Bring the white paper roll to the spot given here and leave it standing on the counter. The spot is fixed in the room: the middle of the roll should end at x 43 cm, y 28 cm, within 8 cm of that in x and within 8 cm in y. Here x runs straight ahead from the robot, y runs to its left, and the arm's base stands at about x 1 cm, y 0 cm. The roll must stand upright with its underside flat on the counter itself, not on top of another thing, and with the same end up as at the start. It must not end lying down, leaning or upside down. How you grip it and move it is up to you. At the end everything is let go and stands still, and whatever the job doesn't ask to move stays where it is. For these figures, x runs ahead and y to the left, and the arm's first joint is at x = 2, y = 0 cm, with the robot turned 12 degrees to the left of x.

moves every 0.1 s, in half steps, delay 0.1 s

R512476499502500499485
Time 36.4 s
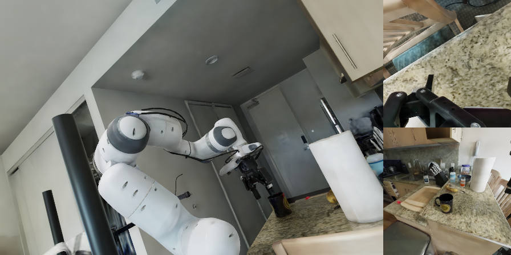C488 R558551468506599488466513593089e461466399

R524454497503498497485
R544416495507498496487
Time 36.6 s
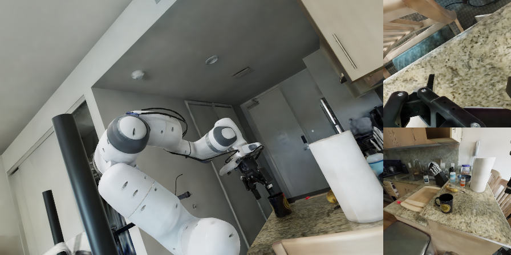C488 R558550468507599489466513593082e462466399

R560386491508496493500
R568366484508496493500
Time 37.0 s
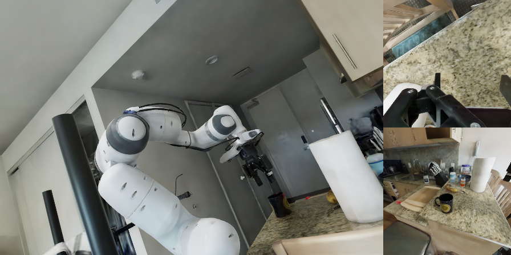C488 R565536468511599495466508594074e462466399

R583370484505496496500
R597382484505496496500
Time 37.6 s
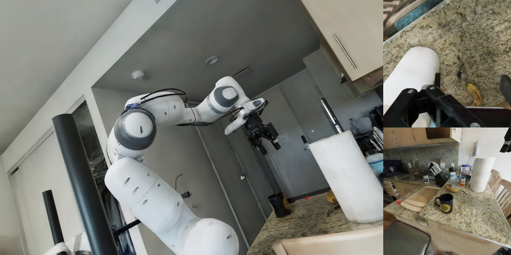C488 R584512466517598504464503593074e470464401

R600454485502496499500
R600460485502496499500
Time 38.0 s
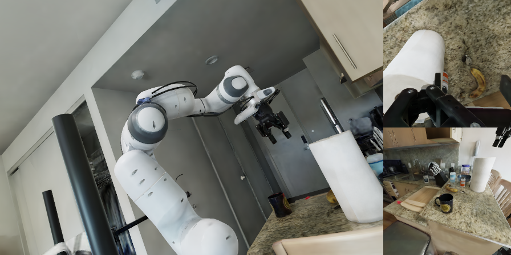C488 R597506464519598507464501593074e479462405

R593478489
R583482492
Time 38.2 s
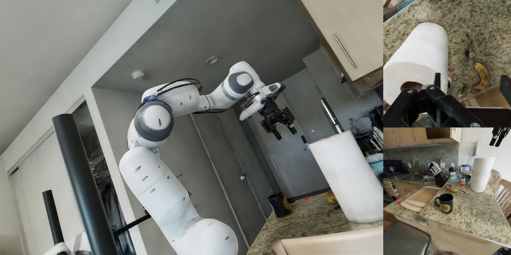C488 R603505463519598507463500593074e484461406

R573484493500496500500
R558484493
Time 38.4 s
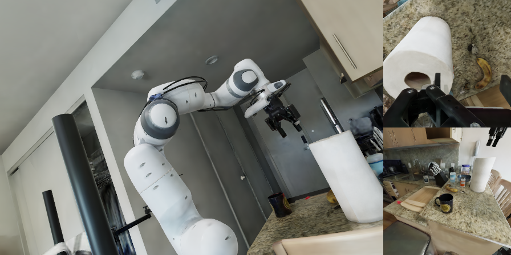C488 R608505462519598507463500593074e488461408

R548484494
R540486494
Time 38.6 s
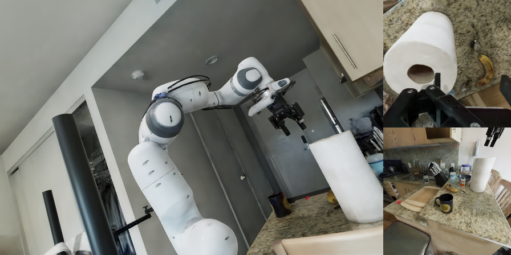C488 R612505462519598507463500593074e491461409

R534486494
R532488495
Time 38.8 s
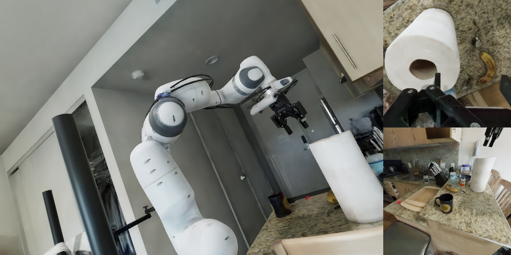C488 R615505462519598508463500593074e493461410

R529488493
R529488493
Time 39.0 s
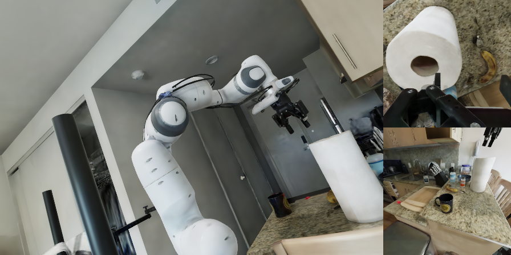C488 R616504462519598508463500593074e494462410

R527488494
R521490494
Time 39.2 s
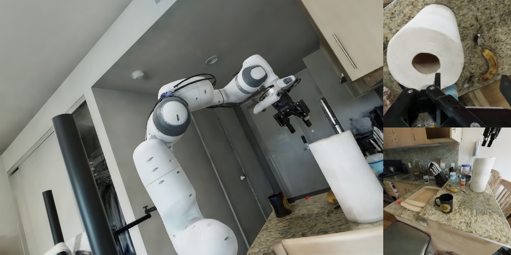C488 R618504461520598508463500593074e496462410

R515490495
R511490495
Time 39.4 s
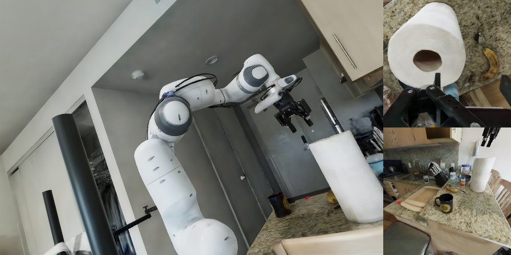C488 R619504461520598508463500593074e497462411

R507488496
R507488494
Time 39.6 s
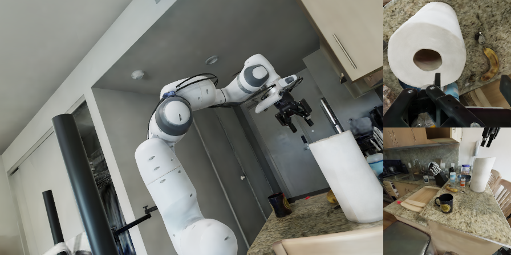C488 R619504461520598508463500593074e497462411

R505488494
R505492494
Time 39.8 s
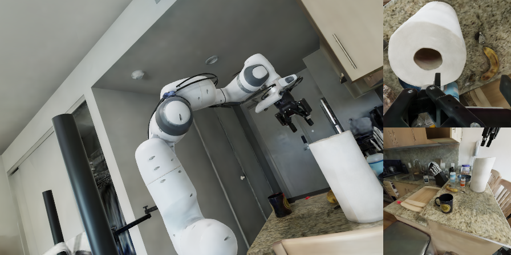C488 R620504461520598508462500593074e497462411

R503494497
hold
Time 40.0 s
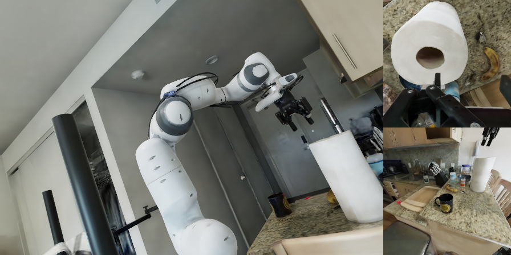C488 R620503461519598507462501592074e498462411

hold
R499500504
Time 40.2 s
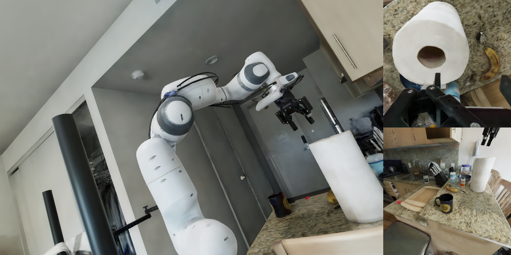C488 R620503460519598507462501592074e498462411

R497502503
R497500503
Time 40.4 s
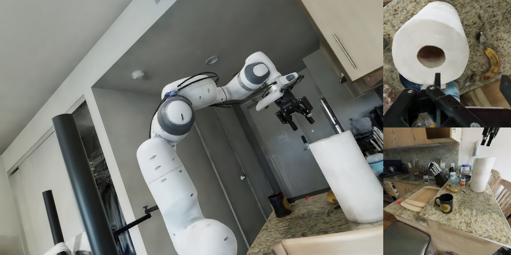C488 R621503461519598507462501592074e499462411

hold
hold
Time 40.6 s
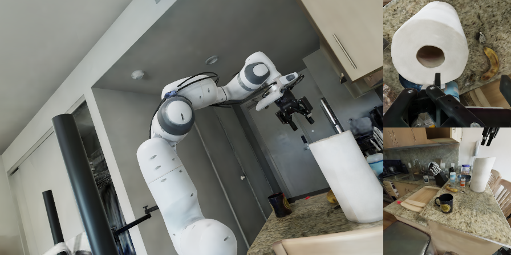C488 R620503461519598508462500592074e499462411

hold
R506518492
R514536485
R518564482
R520588484
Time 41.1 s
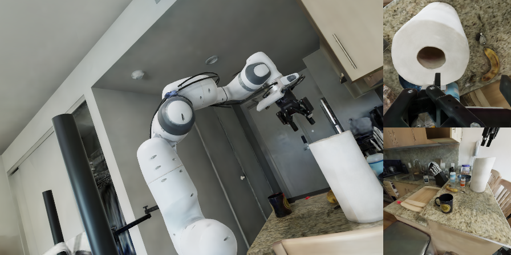C488 R621505460518598507462500592074e499462411

R516578489
R509582495
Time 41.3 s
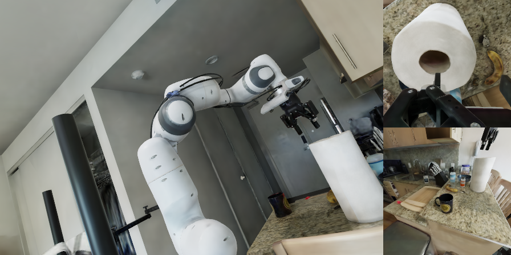C488 R622510459517598507462500592074e500462412

R504582499503500495500
R502578499502500493500
